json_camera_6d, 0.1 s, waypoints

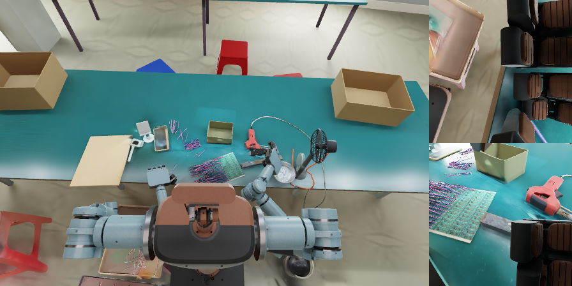R 238 59 1264, -76 4 64, -64 6 -76, 144, tips -79 -43 124, -125 -203 92, -100 -217 86, -14 -82 62, 5 -92 53. L -281 198 1310, -4 57 82, -62 -66 42, 0, tips -71 88 94, -66 99 99, -38 89 79, -12 82 62, 8 92 53. Camera 1219, 2 -53 -85
{"right": {"position": [0.238, 0.059, 1.264], "rotation": [0.070, 0.997, 0.015, -0.642, 0.057, -0.764], "gripper": 0.144, "thumb": [-0.079, -0.043, 0.124], "index": [-0.125, -0.203, 0.092], "middle": [-0.100, -0.217, 0.086], "ring": [-0.014, -0.082, 0.062], "little": [0.005, -0.092, 0.053]}, "left": {"position": [-0.281, 0.198, 1.310], "rotation": [-0.781, 0.494, -0.382, -0.622, -0.660, 0.421], "gripper": 0.000, "thumb": [-0.071, 0.088, 0.094], "index": [-0.066, 0.099, 0.099], "middle": [-0.038, 0.089, 0.079], "ring": [-0.012, 0.082, 0.062], "little": [0.008, 0.092, 0.053]}}

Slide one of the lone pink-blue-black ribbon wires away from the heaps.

{"right": {"position": [0.239, 0.055, 1.263], "rotation": [0.070, 0.997, 0.017, -0.644, 0.058, -0.763], "gripper": 0.145, "thumb": [-0.079, -0.043, 0.124], "index": [-0.125, -0.204, 0.091], "middle": [-0.101, -0.217, 0.086], "ring": [-0.014, -0.081, 0.062], "little": [0.005, -0.092, 0.053]}, "left": {"position": [-0.278, 0.190, 1.302], "rotation": [-0.803, 0.473, -0.362, -0.595, -0.674, 0.439], "gripper": 0.000, "thumb": [-0.071, 0.088, 0.094], "index": [-0.066, 0.099, 0.098], "middle": [-0.038, 0.089, 0.078], "ring": [-0.012, 0.082, 0.061], "little": [0.008, 0.092, 0.053]}}
